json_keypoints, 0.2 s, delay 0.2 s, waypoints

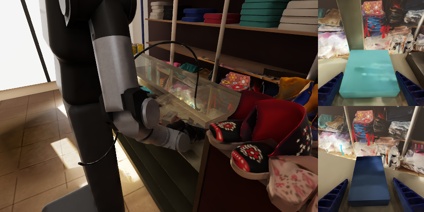R 425 -202 18, 91 31 -29, 33 -95 0, 87. L 447 381 18, 94 -13 -30, -14 -99 1, 102. Camera -163 -675 553, 50 72 -49, 82 -57 0
{"right": {"points": [316.4, -240.0, 52.1, 407.6, -151.9, 18.0, 442.5, -253.0, 17.8]}, "left": {"points": [334.0, 397.2, 54.8, 438.9, 320.8, 18.7, 455.6, 441.9, 18.0]}}

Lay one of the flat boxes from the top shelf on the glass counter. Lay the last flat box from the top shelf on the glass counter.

{"right": {"points": [321.6, -239.0, 52.1, 412.1, -151.7, 17.3, 446.9, -248.1, 16.7]}, "left": {"points": [338.6, 396.7, 53.4, 443.6, 321.5, 17.6, 460.1, 439.6, 16.8]}}
